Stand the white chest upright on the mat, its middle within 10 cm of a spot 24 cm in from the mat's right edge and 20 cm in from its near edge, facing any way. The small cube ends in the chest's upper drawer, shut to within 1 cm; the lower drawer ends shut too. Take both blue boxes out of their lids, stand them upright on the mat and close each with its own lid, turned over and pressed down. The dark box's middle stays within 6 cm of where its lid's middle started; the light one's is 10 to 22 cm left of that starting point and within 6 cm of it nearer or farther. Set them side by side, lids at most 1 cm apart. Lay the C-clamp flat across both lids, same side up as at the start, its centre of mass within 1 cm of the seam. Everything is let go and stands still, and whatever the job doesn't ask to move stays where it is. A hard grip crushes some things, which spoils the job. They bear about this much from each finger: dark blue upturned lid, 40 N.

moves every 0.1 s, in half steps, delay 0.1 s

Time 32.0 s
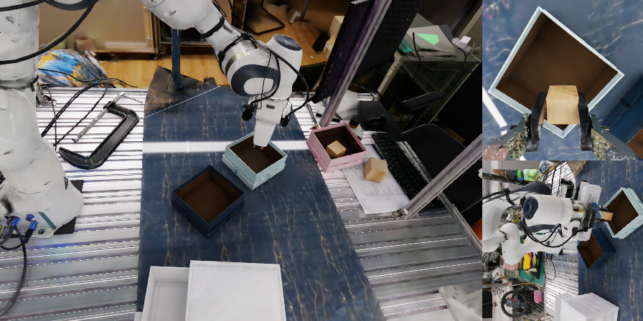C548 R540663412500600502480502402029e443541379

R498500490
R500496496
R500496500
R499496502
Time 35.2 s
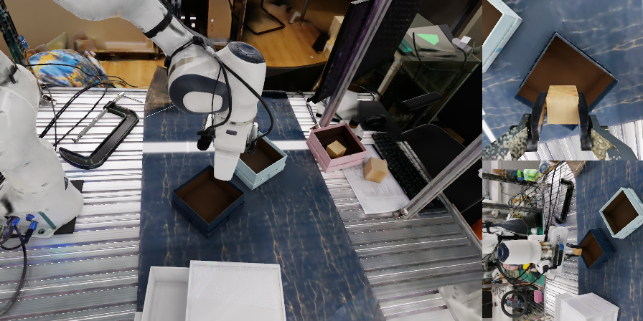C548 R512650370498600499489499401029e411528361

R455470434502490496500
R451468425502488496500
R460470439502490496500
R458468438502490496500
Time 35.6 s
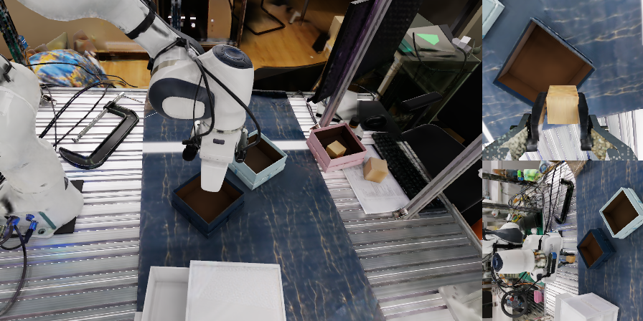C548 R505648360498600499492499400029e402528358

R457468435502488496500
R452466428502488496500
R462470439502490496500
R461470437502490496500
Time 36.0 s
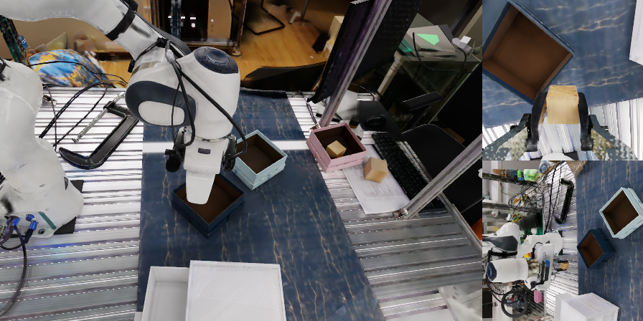C548 R498644350498600499495499400029e393528355

R461470432502490496500
R457468422500488496500
R469472439500490496500
R472474436501492494500
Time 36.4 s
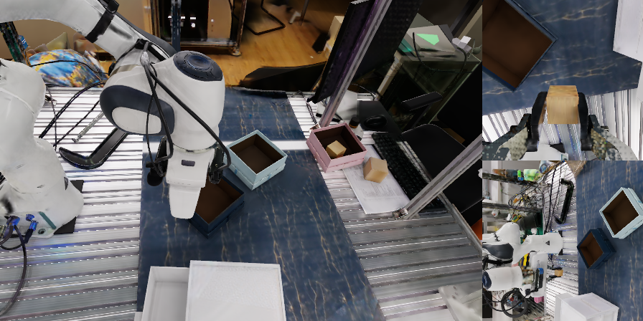C548 R492641340498600500498499400029e386529353

R475474431503492495500
R477478427502492496500
R482480414502492496500
R490482407500492496500
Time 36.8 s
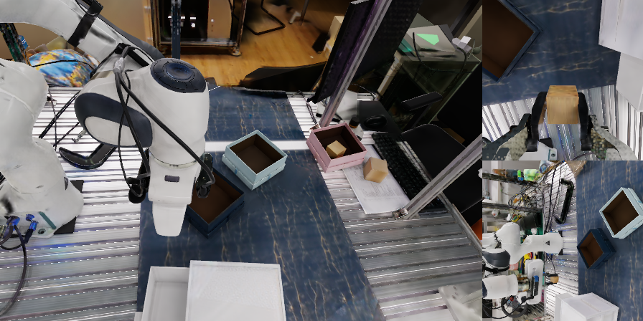C548 R488640331498600500500500400029e381531353

R497482419499494497500
R508482414497494496500
R517484407497494496500
R521486416
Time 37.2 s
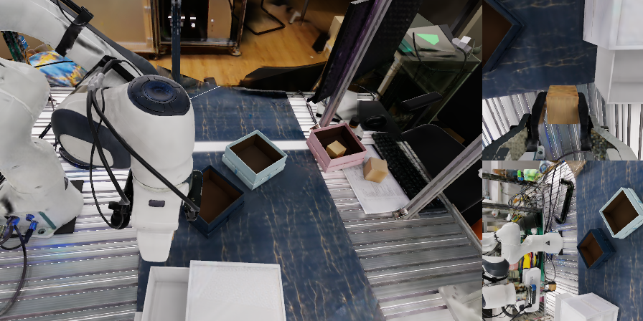C548 R485639320499600501501501400029e379531352

R525492405
R529498396
R528500407495496502500
R529502400495496502500
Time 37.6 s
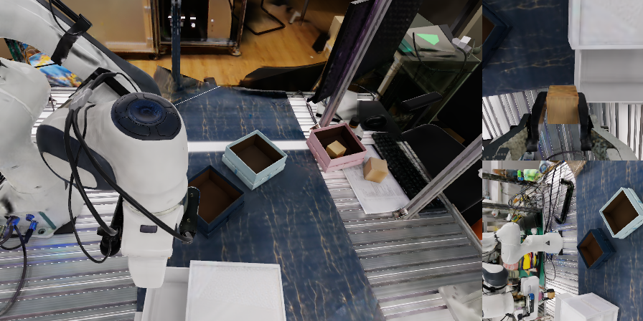C548 R485638310500600502501502400029e382531351

R532504395
R531514410
R529522427
R527534453
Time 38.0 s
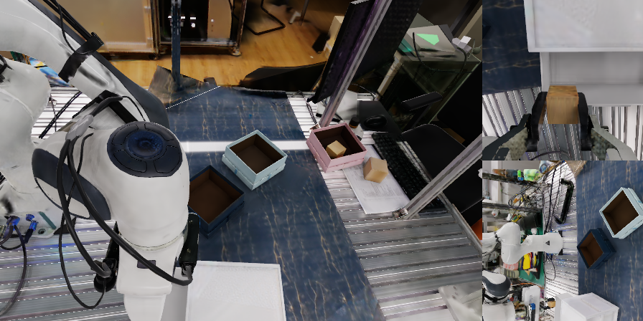C548 R486640299499600500502500400029e389529350

R527540469
R525554477
R523562482
R521552486
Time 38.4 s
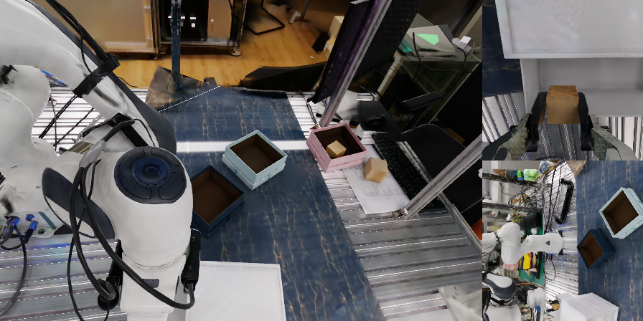C548 R487646295499600500502500400029e396529349

R518550487
R520544488
R520540488
R518536487
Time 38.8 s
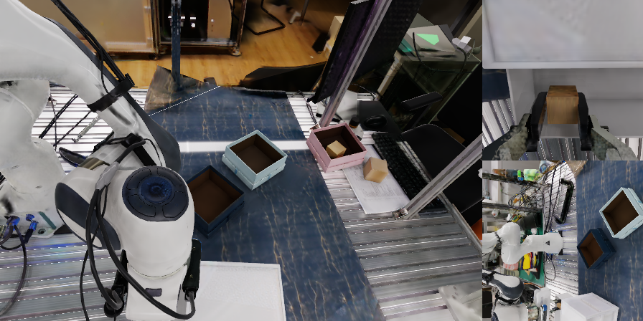C548 R487654295498600500502500400029e403528349

R518530487
R518526487
R518524487
R516524486
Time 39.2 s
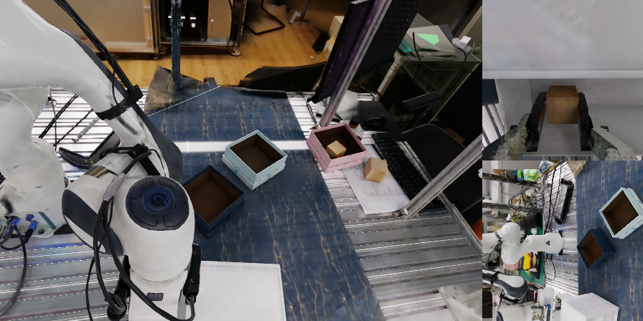C548 R487658295498600500502500400029e407529349

R516524486
R516520486
R516514486
R516508486
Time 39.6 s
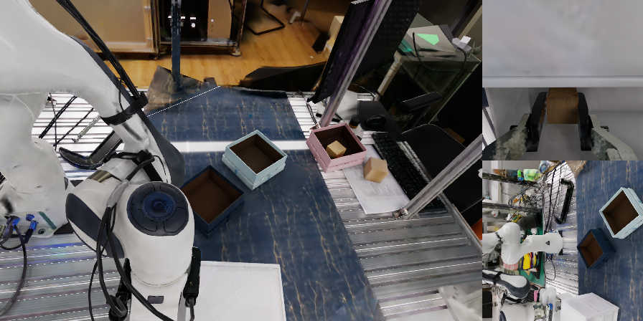C548 R487660295498600500502500400029e409529349

R516506486500498496518
R516504486500498496518
R514504487499498497510
R510502489
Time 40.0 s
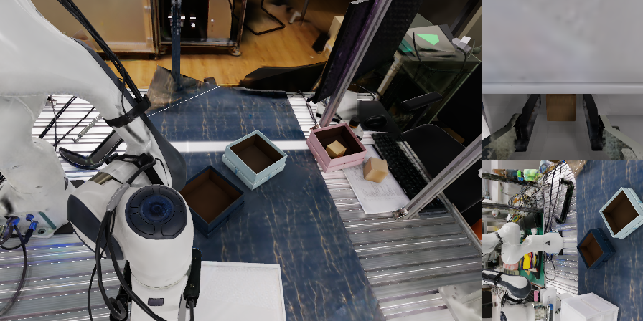C548 R488661295500600501502501400045e411529349

R509500491
R505498494
R504498497
hold
